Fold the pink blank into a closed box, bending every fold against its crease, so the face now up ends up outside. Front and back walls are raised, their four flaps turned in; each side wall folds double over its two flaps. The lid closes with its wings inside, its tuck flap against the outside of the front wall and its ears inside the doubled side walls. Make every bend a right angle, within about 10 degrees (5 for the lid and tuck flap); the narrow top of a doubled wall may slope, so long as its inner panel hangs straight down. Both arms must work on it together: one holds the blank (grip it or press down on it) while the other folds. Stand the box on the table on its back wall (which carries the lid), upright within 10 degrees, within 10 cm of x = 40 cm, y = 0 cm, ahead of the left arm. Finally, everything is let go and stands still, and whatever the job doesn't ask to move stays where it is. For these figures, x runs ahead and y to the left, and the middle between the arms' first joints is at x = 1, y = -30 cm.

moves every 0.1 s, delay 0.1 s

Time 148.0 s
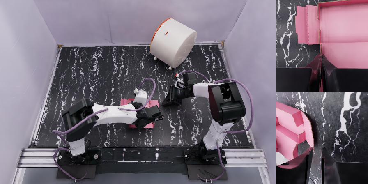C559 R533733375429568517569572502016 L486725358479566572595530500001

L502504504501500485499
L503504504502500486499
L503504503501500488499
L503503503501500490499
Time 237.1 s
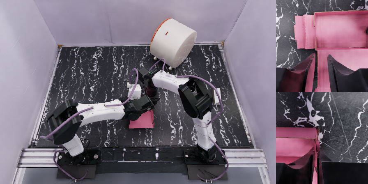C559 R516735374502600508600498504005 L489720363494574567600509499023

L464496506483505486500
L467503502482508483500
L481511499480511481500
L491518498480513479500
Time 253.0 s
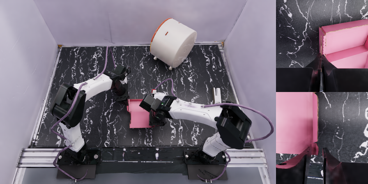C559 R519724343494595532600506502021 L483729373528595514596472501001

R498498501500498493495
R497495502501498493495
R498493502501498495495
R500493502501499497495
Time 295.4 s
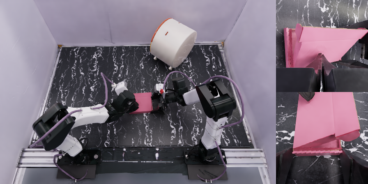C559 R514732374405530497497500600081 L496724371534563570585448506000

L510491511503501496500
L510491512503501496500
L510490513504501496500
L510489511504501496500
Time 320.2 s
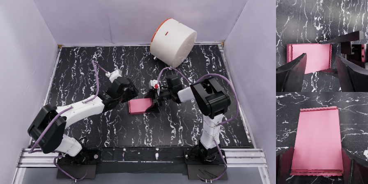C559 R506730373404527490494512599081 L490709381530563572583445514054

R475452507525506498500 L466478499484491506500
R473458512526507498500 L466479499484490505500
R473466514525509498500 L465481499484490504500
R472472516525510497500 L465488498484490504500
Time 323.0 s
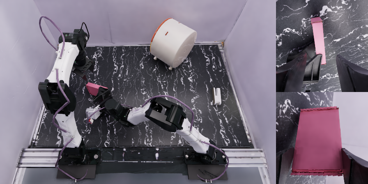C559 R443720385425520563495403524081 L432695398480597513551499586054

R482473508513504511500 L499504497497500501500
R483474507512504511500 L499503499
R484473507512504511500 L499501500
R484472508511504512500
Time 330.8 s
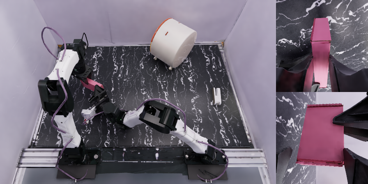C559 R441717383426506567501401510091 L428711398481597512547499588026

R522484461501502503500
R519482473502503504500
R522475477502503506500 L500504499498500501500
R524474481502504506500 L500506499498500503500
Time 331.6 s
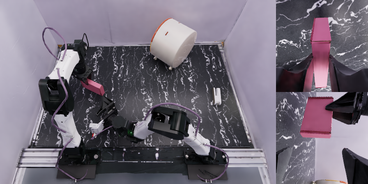C559 R453711365426506567500400509091 L428713398480597510547501588026

R513485490501503504500 L499511500
R510489493501503503500 L499508502
R509491495500502503500 L499507503
R508490496500502503500 L499508503
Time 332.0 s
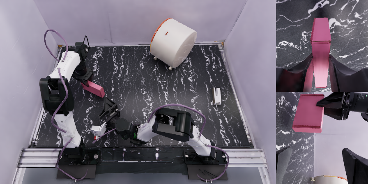C559 R456709362426505567501400509091 L428716397480598509547502588026

R509490495500502503500 L499509502
R507490495500502503500 L499508502
R505491496500502503500 L499508502
R503493498500502503500 L499508503
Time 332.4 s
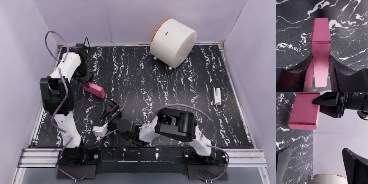C559 R458707360426505567502400509091 L428718397480598509547502588026

R502495499500502502500 L499506503
R502496500500502502500 L499504503
R502496500 L499503502
R502496500 L499503501
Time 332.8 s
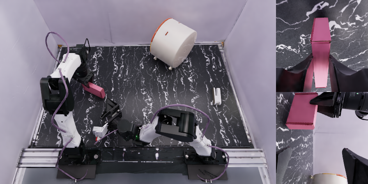C559 R458707360426504567502400509091 L428719398480597510547501588026

R501496499 L499503501
R501497499 L499502501
R500498500
hold
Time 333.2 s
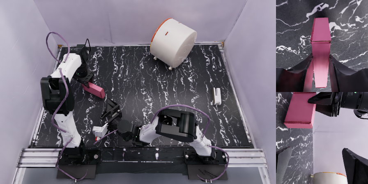C559 R458706360427503568504400509091 L428720398478597509547502588026

hold
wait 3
L501501500499500498500
L501502500499500497500
L501503500498500496500
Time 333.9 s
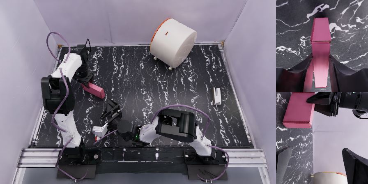C559 R458706360427503568504400509091 L427720398477597509547503588026

L501503501498500494500
L501502501498500494500
L501501501499501495500
L501499501500501496500
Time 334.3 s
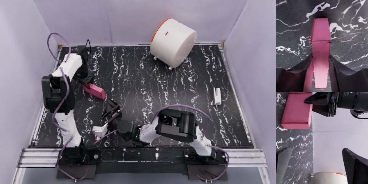C559 R458706360427503568504400509091 L428722398479598507547504588026

L501498501500501497500
L501498501500501497500
L501498501500501497500
L501498501500501497500
L501498501500501497500
L501498501
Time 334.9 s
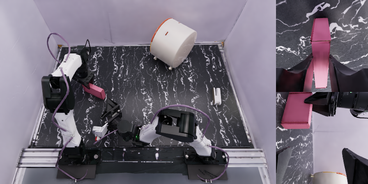C559 R458706360427503568504400509091 L428722398480598507547503588026

L501498501
L501498501
hold
hold
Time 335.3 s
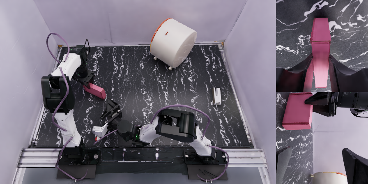C559 R458706360427503568504400509091 L428722398483598507548502588026

hold
hold
hold
L499500499499499501529
L498500499500499501529
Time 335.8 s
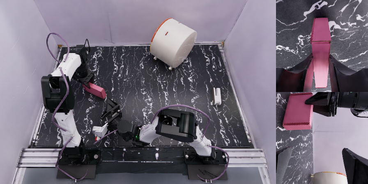C559 R458706360427503568504400509091 L428722398483598507548502588032

L499500499500499501523
hold
hold
hold
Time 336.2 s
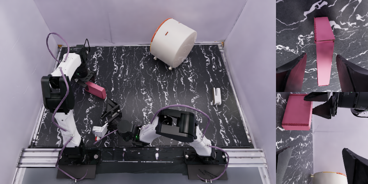C559 R458706360427503568504400509091 L428721398483598507548502588054

hold
hold
hold
L501495498
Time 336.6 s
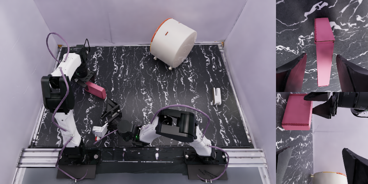C559 R458706360427503568504400509091 L428721398482598507547502588054

L502489498
L504479497
L505470498
L507459500
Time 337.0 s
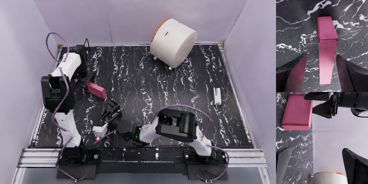C559 R458706360427503568504400509091 L428720397482598505547504588054

L509454498
L510452495
L510454492
L507467491
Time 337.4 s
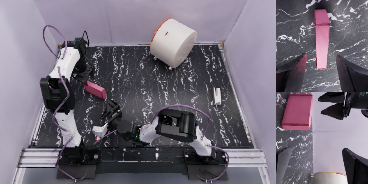C559 R458706360427503568504400509091 L430707399482598508547502588054

L505480491
L503490492
L503492495
L503492498
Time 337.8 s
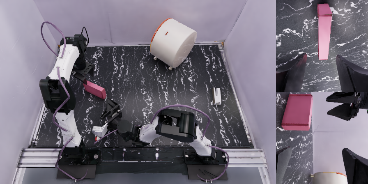C559 R458706360427503568504400509091 L430704397482598506546504589054

L503492499
L503492500
L502492501
L501492501
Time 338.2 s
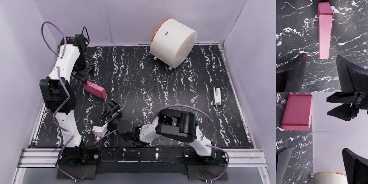C559 R458706360427503568504400509091 L431704397482598505547504588054

L500493501
L500495501
L500497501
hold
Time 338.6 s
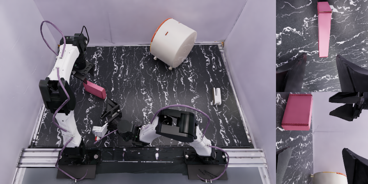C559 R458706360427503568504400509091 L431702396482598507547502588054

hold
hold
hold
hold
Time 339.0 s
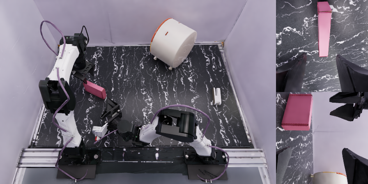C559 R458706360427503568504400509091 L431702396482598507547502588054

hold
hold
hold
hold
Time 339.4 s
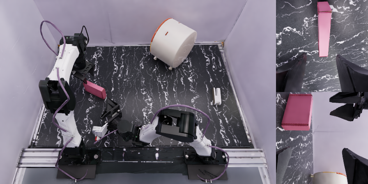C559 R458706360427503568504400509091 L431702396482598507547502588054

hold
hold
hold
hold
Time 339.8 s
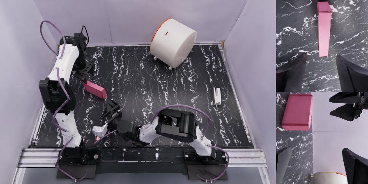C559 R458706360427503568504400509091 L431702396482598507547502588054

done
